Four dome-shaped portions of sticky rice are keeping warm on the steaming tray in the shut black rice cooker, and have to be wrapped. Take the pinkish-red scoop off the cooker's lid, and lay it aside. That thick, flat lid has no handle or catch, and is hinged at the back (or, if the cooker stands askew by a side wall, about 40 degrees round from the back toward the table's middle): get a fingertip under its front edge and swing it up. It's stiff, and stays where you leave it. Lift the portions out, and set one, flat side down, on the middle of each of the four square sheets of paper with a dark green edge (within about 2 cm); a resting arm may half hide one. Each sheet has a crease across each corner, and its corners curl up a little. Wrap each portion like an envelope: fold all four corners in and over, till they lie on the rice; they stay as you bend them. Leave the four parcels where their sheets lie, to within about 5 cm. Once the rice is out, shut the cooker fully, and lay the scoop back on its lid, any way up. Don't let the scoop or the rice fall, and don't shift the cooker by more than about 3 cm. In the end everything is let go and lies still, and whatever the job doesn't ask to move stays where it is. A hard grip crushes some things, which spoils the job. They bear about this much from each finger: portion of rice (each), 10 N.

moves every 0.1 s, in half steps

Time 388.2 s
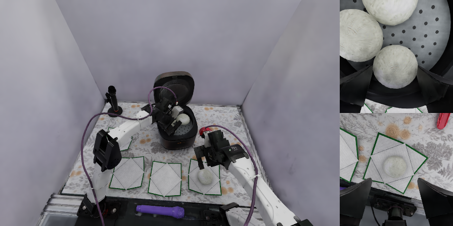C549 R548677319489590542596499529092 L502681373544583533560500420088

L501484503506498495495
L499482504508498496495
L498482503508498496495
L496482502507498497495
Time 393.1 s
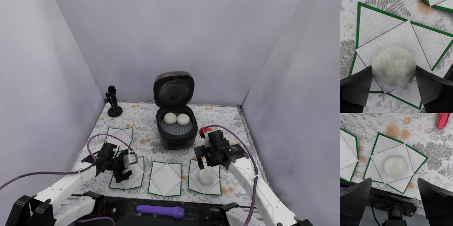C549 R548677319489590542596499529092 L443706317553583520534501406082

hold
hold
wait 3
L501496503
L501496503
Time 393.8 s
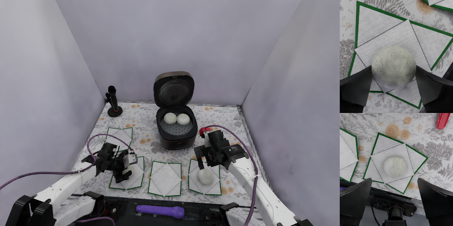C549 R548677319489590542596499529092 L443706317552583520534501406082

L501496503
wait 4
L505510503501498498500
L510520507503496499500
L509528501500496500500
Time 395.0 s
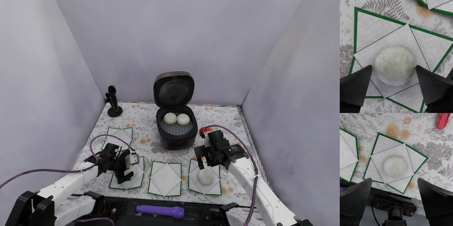C549 R548677319489590542596499529092 L445707318554582520532501405089

L490520493498494503500
L490520490497496505500
L490520490497496505500
L491518492497496505500
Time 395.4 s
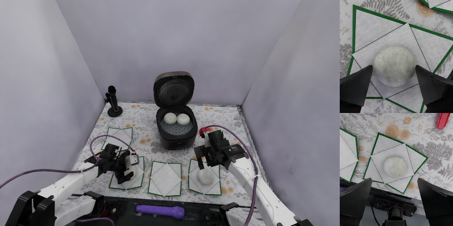C549 R548677319489590542596499529092 L445708317553582520533501406088

R467482538507486505500 L488482482492496504504
R435466576515474510500 L488446472489498505500
R409446614520464514500 L489410470488498504500
R394440631520460516500 L493384475492496502500
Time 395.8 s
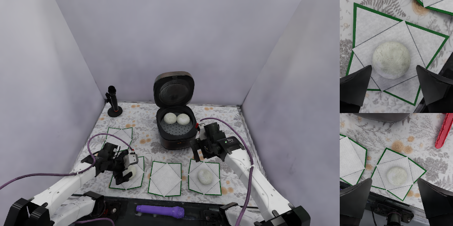C549 R540671330481587546593500538092 L444701316552583519534500406091

R393438637522458518500 L493376478496486495500
R392436639523458516500 L493376475497476491500
R390448638525458517500 L489402470501464484500
R386460640525456517500 L484426470505454479500
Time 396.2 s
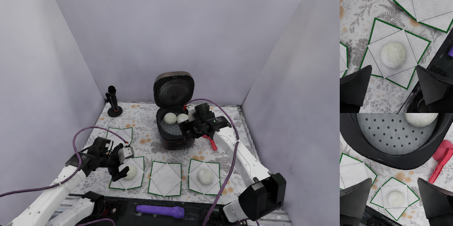C549 R525660353466579551585501553092 L444684315555579529544503410091

R384480639523456516500 L486458468504456481500
R384494639523456516500 L488474472501464484500
R384508636521458515500 L495488482498478489500
R386518633519458515500 L503492492498490492500
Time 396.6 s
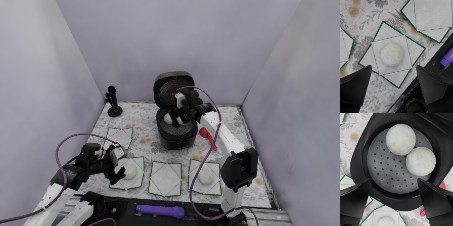C549 R510659375452571552574500568092 L443677312556571542558503418091

R397518621520464514500 L502498497498496496500
R409520607518468513500
R436536568513478509500
R453544543512484508500
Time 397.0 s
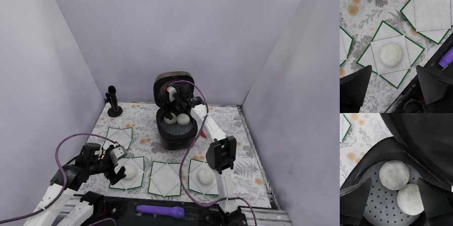C549 R500662392443564552566497575092 L443677312556571543559502419091

R483544510502492504500
R498534499499496502500
R501522496
R499510497
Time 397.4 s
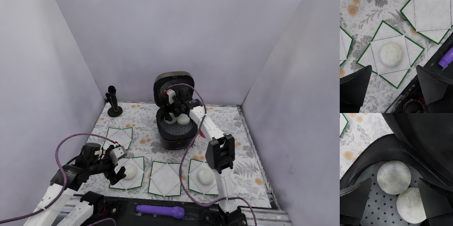C549 R499667392443564551565498576092 L443677312556571542559502419091

R495502497
R495500497
R495500497
R496502495
R496500495
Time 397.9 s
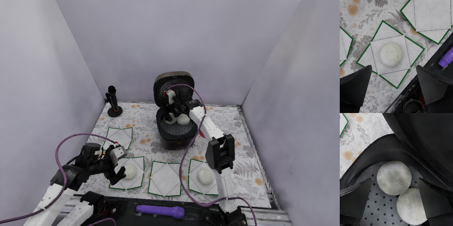C549 R499668393442564551564498576092 L443677312556571542559502419091

R496496495
R497488498
R498486499
R500486500
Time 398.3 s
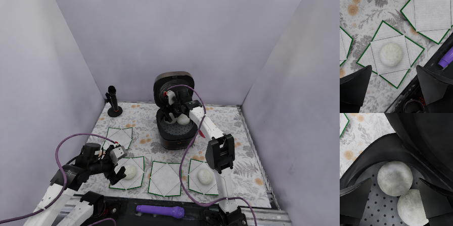C549 R499669392441564550564499577092 L443678312556571542559502419091

R501488498
R501490498
R501492498
hold
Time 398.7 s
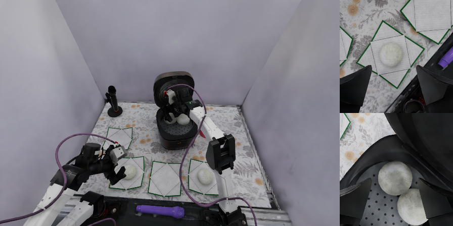C549 R499667392441563550563498577092 L443678312556571542559502419091

hold
hold
R500504500
hold
hold
R500504500
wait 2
R502504501
hold
R499506509506502502500
R494510515512502504500
R494524515509502504500
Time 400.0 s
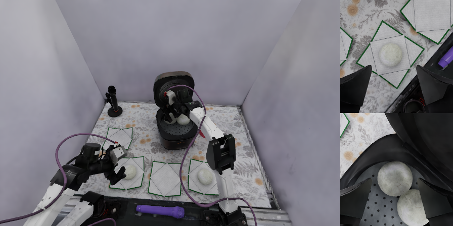C549 R499670392441563551563498577092 L443677312556571542559502419091

R498528513508502503500
R500524507506502502500
R502530501502502501500
R502516501502502501495
